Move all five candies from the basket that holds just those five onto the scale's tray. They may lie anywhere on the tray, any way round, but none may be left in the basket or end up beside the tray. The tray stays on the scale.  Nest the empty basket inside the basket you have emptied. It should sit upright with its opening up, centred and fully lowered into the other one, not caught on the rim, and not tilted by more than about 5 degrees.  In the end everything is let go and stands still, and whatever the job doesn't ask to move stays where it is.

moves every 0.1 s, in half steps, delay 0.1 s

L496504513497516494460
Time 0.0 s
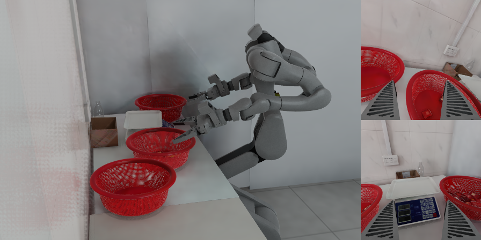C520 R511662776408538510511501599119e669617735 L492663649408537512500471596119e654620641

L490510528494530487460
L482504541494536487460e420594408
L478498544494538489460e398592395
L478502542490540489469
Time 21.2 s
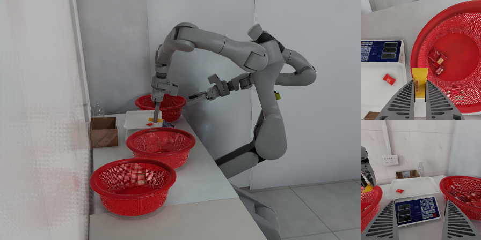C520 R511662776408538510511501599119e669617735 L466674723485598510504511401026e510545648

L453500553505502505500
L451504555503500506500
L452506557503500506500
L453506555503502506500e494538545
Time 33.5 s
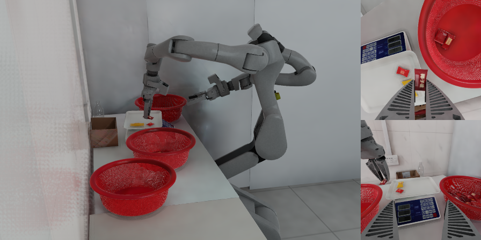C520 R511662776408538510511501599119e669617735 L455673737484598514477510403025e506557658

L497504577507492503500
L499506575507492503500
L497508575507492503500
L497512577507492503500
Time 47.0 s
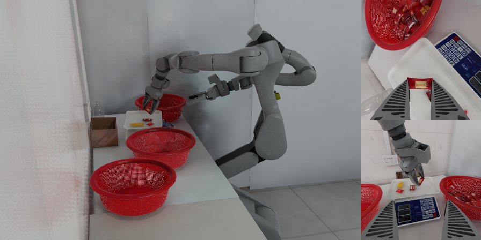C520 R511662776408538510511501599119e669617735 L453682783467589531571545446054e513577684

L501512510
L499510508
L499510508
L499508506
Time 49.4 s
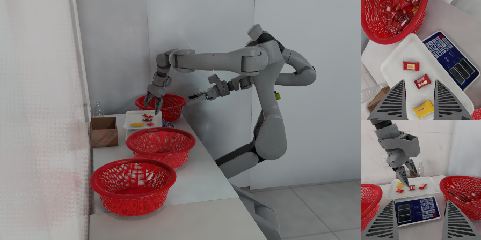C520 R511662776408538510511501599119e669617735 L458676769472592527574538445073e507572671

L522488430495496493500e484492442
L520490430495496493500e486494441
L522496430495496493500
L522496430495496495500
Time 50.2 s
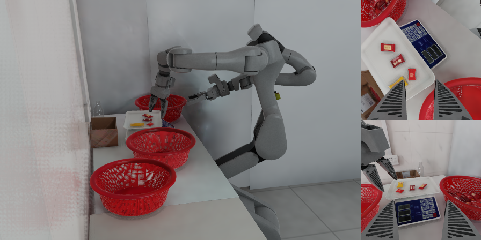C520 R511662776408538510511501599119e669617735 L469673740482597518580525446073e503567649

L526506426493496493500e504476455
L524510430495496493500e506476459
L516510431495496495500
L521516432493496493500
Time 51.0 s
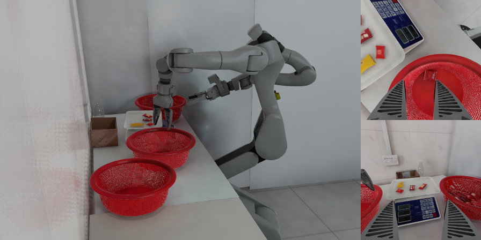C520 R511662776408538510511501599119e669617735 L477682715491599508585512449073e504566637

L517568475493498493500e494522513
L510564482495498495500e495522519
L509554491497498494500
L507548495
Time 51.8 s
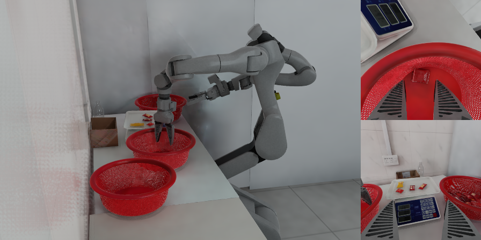C520 R511662776408538510511501599119e669617735 L480701709498600502587502451073e502574640

L502518498
L504516497
L502514498
L502512498500500500500
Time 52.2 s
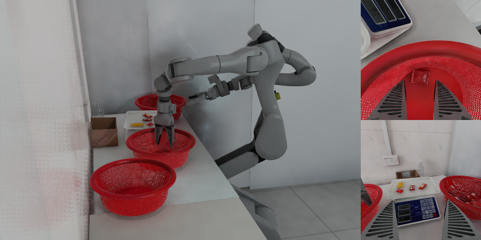C520 R511662776408538510511501599119e669617735 L480704708499600502587502451073e502576641

L500508498
L500510500
L502512500
L502508500
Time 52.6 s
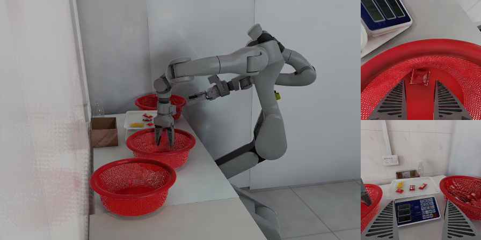C520 R511662776408538510511501599119e669617735 L480706708499600501588501452073e502577641

hold
hold
hold
hold
hold
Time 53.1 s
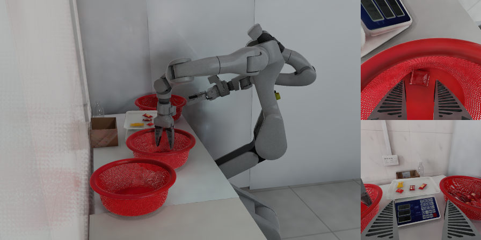C520 R511662776408538510511501599119e669617735 L480707708499600501587501452073e502577641

hold
hold
L502514500498502500492
L502524500498502498492
L502524500
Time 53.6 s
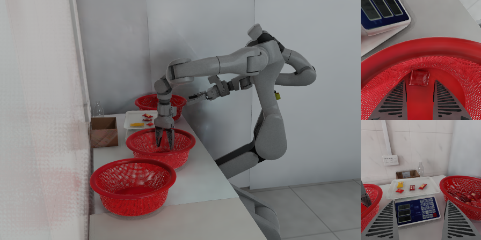C520 R511662776408538510511501599119e669617735 L480708708499600501587501451067e502578642

L502520500
L502516500
L500514500500502500500
L498512500
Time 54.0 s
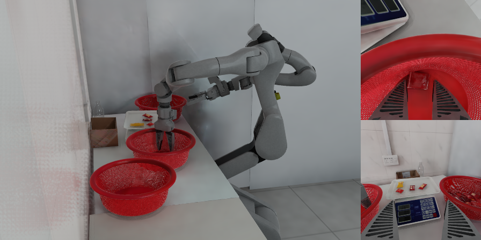C520 R511662776408538510511501599119e669617735 L481713708500600501587500450065e502581643

L500510500
L500506500
L498506500
L498508500
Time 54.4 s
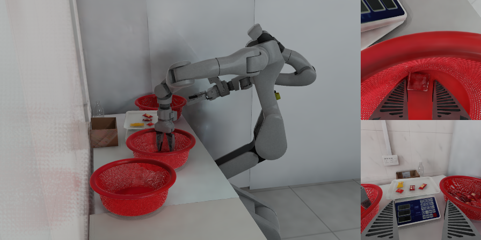C520 R511662776408538510511501599119e669617735 L481714708500600501586500450065e502582643

L498506500
hold
hold
hold
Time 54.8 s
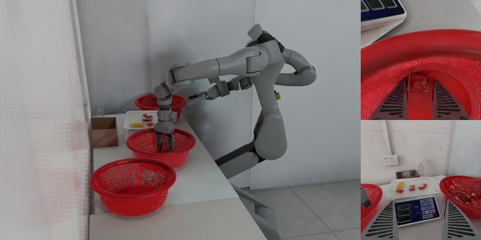C520 R511662776408538510511501599119e669617735 L481715708500600501586500450065e502582643

hold
L500500500500500500495
L500500500500500500495
L500500500500500500492
L500500500500500500492
L500500500500500500492
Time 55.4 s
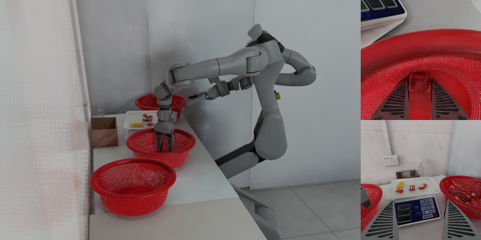C520 R511662776408538510511501599119e669617735 L481715708500600501586500450053e502582643

L500500500500500500492
L500500500500500500492
L500500500500500500492
L500500500500500500492
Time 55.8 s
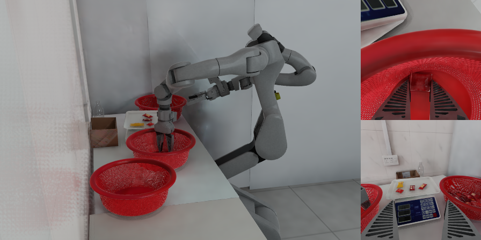C520 R511662776408538510511501599119e669617735 L481715708500600501586500450050e502582643

L500500500500500500495
L500500500500500500506
hold
hold
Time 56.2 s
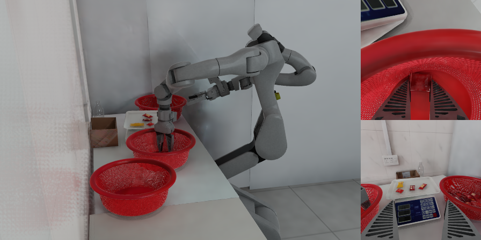C520 R511662776408538510511501599119e669617735 L481715708500600501586500450049e502582643

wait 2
L500476500
L500452500502498502500
L495420505505490505500
L493402505505482507500
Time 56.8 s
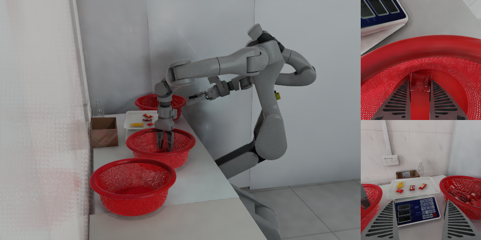C520 R511662776408538510511501599119e669617735 L481709708499600502587502451049e502579641

L487388510508474511500
L488382512512470512500
L476396528514468512500
L464416544514466510500
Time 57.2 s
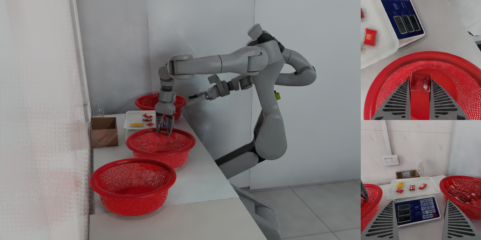C520 R511662776408538510511501599119e669617735 L477684713488599510595514470049e503570636

L465448552511470508500
L457460553509476509500e503450546
L451468555509480509500
L454476561511480508500
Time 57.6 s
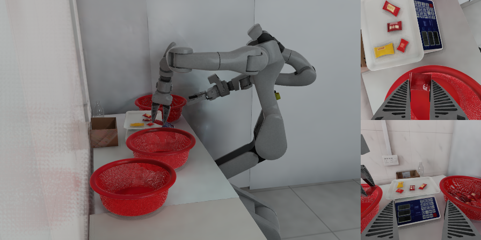C520 R511662776408538510511501599119e669617735 L469676724481597515597521490049e503565642

L464488560511480505500
L464492558509482505500
L464496560509484505500
L466498559510484503500
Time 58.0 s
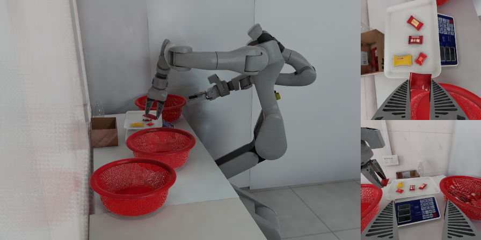C520 R511662776408538510511501599119e669617735 L461673735475595519597525503049e503565650

L468502559510484501500e505504548
L468504559510484501500e508498553
L461496564511484505500
L463498566513484504500
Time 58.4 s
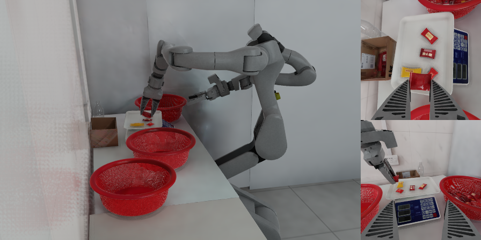C520 R511662776408538510511501599119e669617735 L451673748469592522594528518049e504568660

L469506567514484502500
L471510565512484500500e516502556
L471512565514482500500e521500562
L459504567515482504500
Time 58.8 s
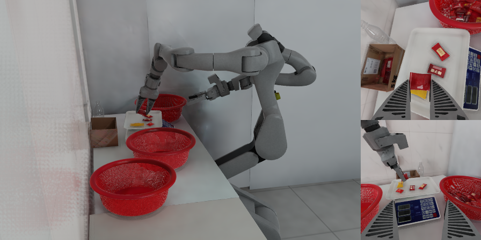C520 R511662776408538510511501599119e669617735 L444675759465590526591527530049e506571669

L466510557513484504500
L480522543510488503500
L485524537510490501500
L489528524508492501500
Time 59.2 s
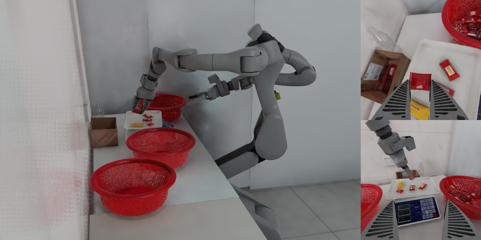C520 R511662776408538510511501599119e669617735 L437678768459587529587526542049e510574678

L496528517506494499500
L499526510506496499500
L499520510504496499500
L499516508e503510506
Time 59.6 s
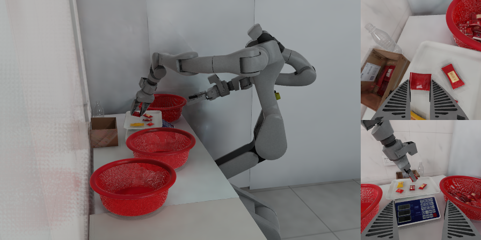C520 R511662776408538510511501599119e669617735 L436683771458585531585525547049e511578680

L499512508504498499500
L503512506
L501512504e503502504
L501508504502498500500
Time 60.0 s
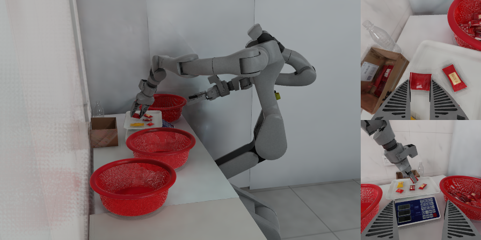C520 R511662776408538510511501599119e669617735 L435687772457585532584525548049e511580681

L501502506
L501504508
L503504506
hold
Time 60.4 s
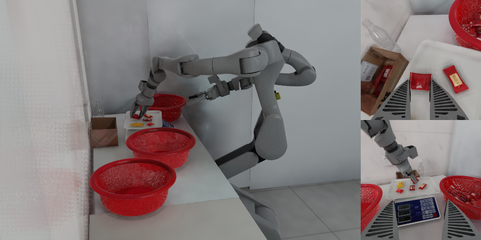C520 R511662776408538510511501599119e669617735 L435687773457584532584524549049e512581682

hold
hold
hold
L500498502500500500516
L500496502500500500516
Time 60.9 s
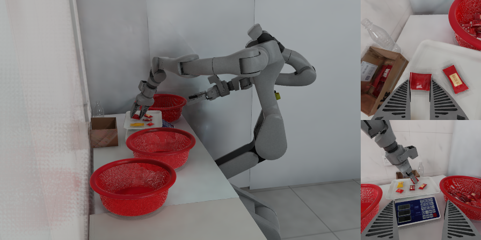C520 R511662776408538510511501599119e669617735 L435687773457584532584524549052e512581682

L500478500500500500511
L500462500
L502442498497496496500
L503428495495494493500
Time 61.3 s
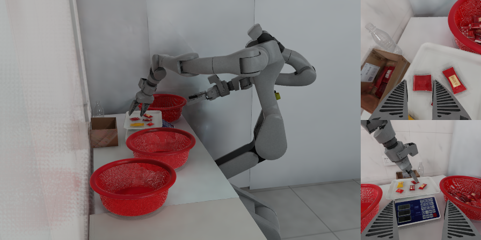C520 R511662776408538510511501599119e669617735 L435681772457585531583524550065e511577681

L510436474495492493500
L516452453495490493500
L516476431493492493500
L518486427493492493500
